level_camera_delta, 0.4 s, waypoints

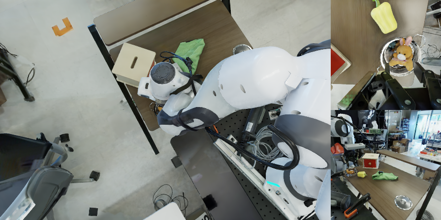R -3 956 250, 1 100 0, 54 -1 -84, 51. Camera 1043, 0 97 23, 100 0 0

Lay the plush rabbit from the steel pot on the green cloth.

R514534495501500501499
